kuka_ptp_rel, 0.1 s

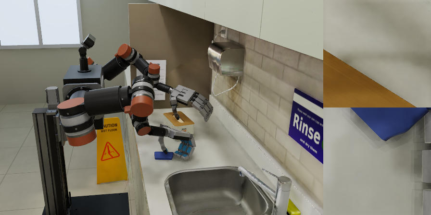R joints 11 77 118 108 158 58 144, 435 -254 23, -24 -14 -96, -97 6 23, 28, tips -100 -66 136, -97 -108 133, -69 -121 128, -45 -139 126. L joints -40 109 -154 67 -50 -30 106, 578 33 117, 18 35 -92, 97 -21 11, 144, tips -104 36 147, -158 206 126, -126 220 127, -95 235 127. Camera 173 -1768 840, 13 93 -34, 99 -14 0

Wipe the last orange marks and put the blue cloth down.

R: PTP_REL {A1 -0.61, A2 -1.01, A3 -0.52, A4 1.20, A5 -2.71, A6 1.73, A7 0.07}
R: GRIP(30.8)
L: GRIP(144.5)
